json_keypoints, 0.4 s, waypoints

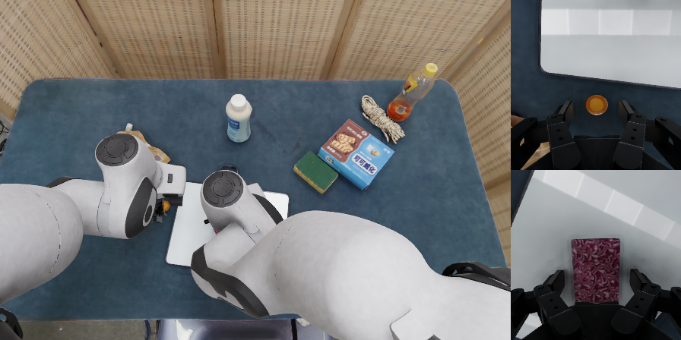R 398 35 21, 0 0 -100, -90 -44 0, 78. L 459 216 36, 0 0 -100, -100 -1 0, 55. Camera 231 -4 852, 37 -3 -93, 1 -100 3
{"right": {"points": [398.2, 35.3, 141.2, 442.1, 56.6, 21.1, 354.2, 13.4, 21.3]}, "left": {"points": [459.6, 215.7, 155.5, 422.2, 215.8, 35.6, 496.8, 216.8, 35.5]}}

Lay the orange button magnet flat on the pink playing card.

{"right": {"points": [398.4, 35.4, 141.1, 442.0, 56.5, 21.0, 354.3, 13.5, 21.3]}, "left": {"points": [465.2, 219.9, 135.1, 427.6, 220.0, 15.1, 502.6, 221.0, 15.0]}}
